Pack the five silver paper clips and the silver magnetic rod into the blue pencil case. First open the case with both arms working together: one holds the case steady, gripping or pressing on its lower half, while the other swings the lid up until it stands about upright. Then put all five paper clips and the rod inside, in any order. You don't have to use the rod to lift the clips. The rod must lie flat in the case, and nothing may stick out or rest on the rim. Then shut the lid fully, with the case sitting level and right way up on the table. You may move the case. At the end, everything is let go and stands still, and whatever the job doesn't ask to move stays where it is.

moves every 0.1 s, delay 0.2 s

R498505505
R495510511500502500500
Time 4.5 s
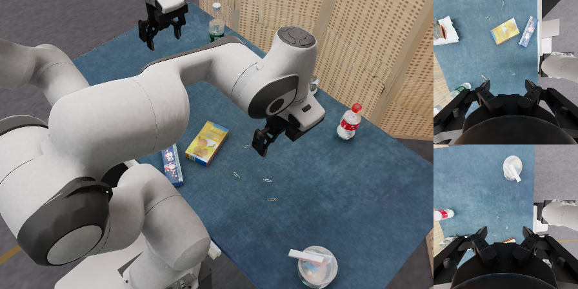C556 R535692377503600499421502439085e441608305 L459691474499600500419499441085e363608404

R486522525500505500500
R480529534500506500500
R468534538500507500495
R460534536501508501495
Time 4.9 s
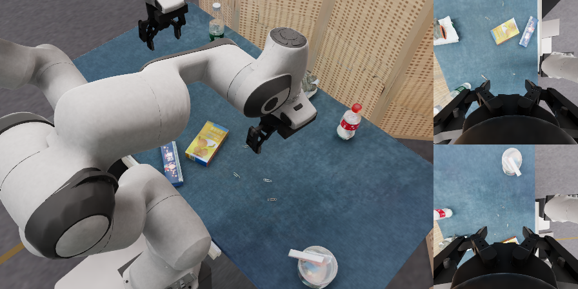C556 R530699386503600499418502443085e443607307 L459691474499600500419499441085e363608404

R453533533501507501494
R452533532500507500500
R450532528500508500500
R448532526500507500500
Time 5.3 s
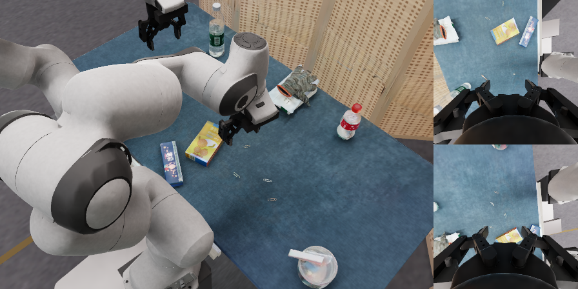C556 R514712398502600499413501452078e446605311 L459691474499600500419499441085e363608404

R446532520501507500495
R445533517501507500495
R445535509500507501500
R446536503500508501500
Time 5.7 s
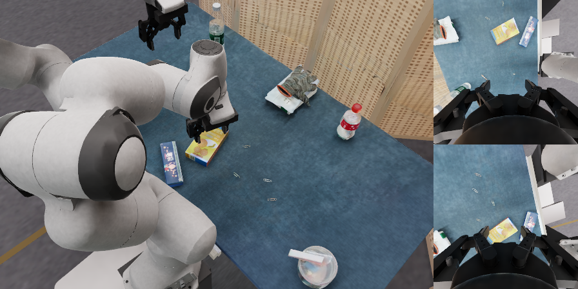C556 R491725408502600499408501461074e448603315 L459691474499600500419499441085e363608404

R451539496500508500500
R453542492501507500500
R467540492501506500500
R478537495501506501500
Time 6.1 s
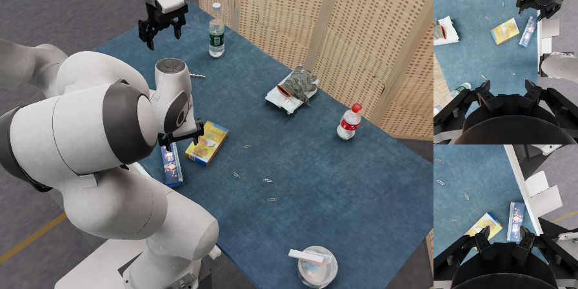C556 R467743408501600498404501473072e453602325 L459691474499600500419499441085e363608404

R492526498500504501500
R497517500
R500506501
R499501501
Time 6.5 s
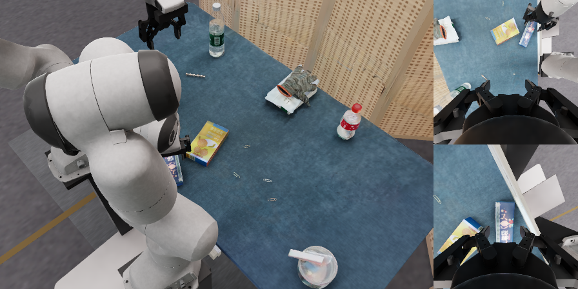C556 R461754406500600499403499478072e458601338 L459691474499600500419499441085e363608404

R499500500
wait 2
R500506500500501499500
R500512500500502499500
R500521500
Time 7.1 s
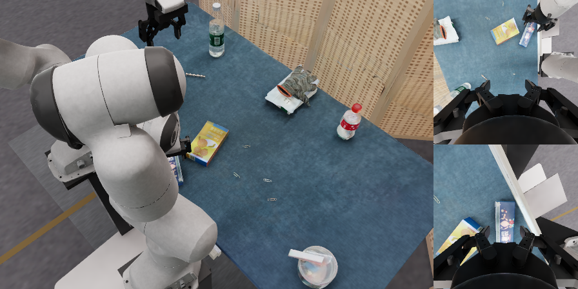C556 R461755406501600499402500478072e462602342 L459691474499600500419499441085e363608404

R500525500
R500521501e544512537
R499520500e532512533
R499514499500500501460e518509522
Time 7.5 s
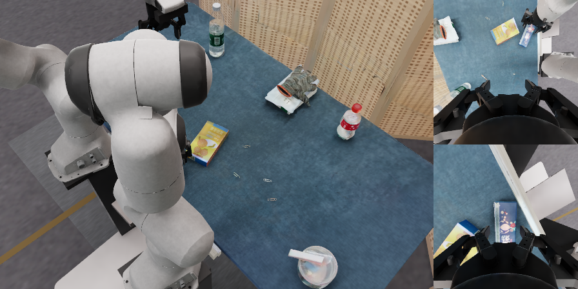C556 R461761406501600499402501479072e470603350 L459691474499600500419499441085e363608404

R500506500500500500460
R501499502500500500460
R500499500500500499460
R500501499500500500460
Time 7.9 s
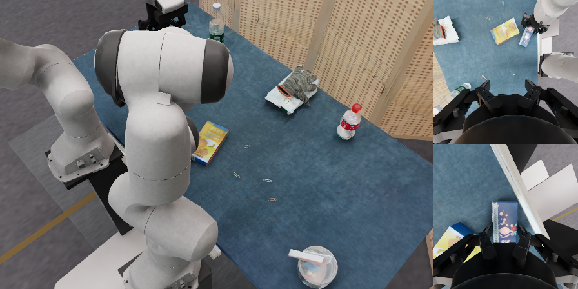C556 R461765406500600499402500480057e477606357 L459691474499600500419499441085e363608404

R500501499500500500460
R500501499500500500460
hold
hold
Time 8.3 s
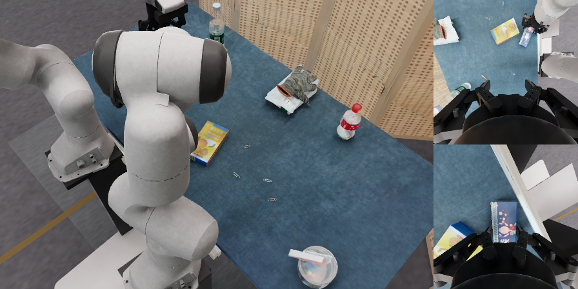C556 R461765406501600499402501480052e477606357 L459691474499600500419499441085e363608404

hold
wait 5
R500493499
R500485499
R508468504499498500490
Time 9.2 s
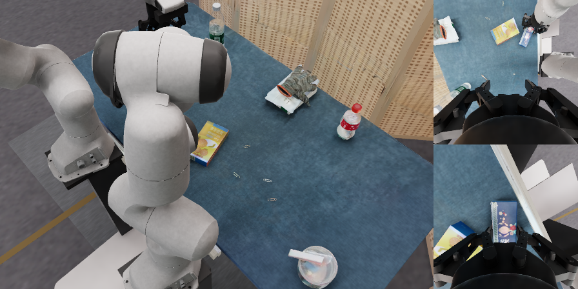C556 R461765406501600499402501480052e475605355 L459691474499600500419499441085e363608404

R514458509499496500490
R529460524499492501490e460494459
R542464536500489503490e486497480
R551478542500489503490e518500509
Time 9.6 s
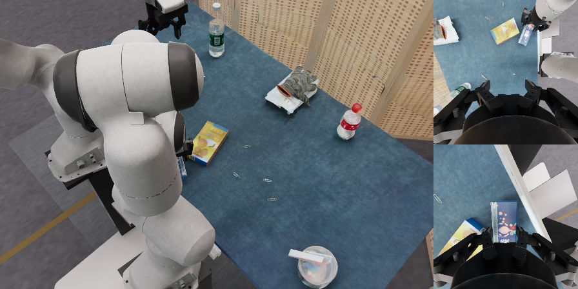C556 R465756408503600499403503477052e466602346 L459691474499600500419499441085e363608404

R554495539499491502490
R547503536499490501490
R546500538500490500490
R548501538499491500490
